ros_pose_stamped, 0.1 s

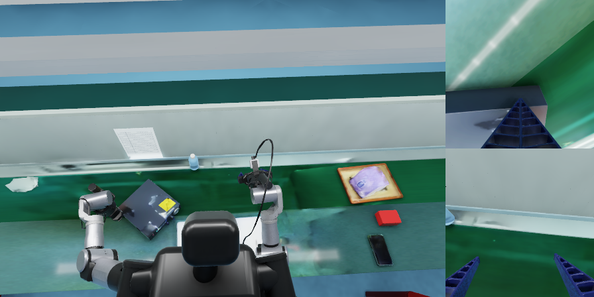R 533 -225 218, 79 11 -60, 15 -99 1, 103. L 395 476 59, 11 1 -99, 66 75 8, 0. Camera -139 -49 1429, 56 -2 -83, -5 -100 0
right_pose: {position: {x: 0.5328, y: -0.2247, z: 0.2183}, orientation: {x: -0.891, y: -0.069, z: -0.447, w: 0.027}}
right_gripper: {position: 0.1034}
left_pose: {position: {x: 0.3955, y: 0.4764, z: 0.0595}, orientation: {x: 0.355, y: 0.933, z: 0.022, w: 0.051}}
left_gripper: {position: 0.0000}

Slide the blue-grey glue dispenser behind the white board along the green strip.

left_pose: {position: {x: 0.3955, y: 0.4744, z: 0.0594}, orientation: {x: 0.355, y: 0.933, z: 0.020, w: 0.052}}
